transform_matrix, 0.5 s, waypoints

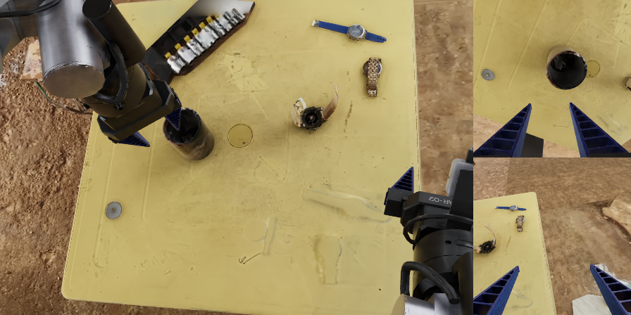R 440 -203 166, 80 16 -57, 18 -98 -2, 103. L 354 246 163, 0 0 -100, 78 -63 0, 56. Camera 209 -135 857, 20 32 -93, 40 -89 -22
right matrix: 0.567 0.178 0.805 0.440 0.086 -0.984 0.157 -0.203 0.819 -0.019 -0.573 0.166; gripper: 0.103
left matrix: 0.629 0.777 0.001 0.354 0.777 -0.629 0.005 0.246 0.005 -0.002 -1.000 0.163; gripper: 0.056

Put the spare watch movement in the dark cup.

left matrix: 0.639 0.770 0.001 0.326 0.770 -0.639 0.000 0.242 0.001 0.001 -1.000 0.182; gripper: 0.060
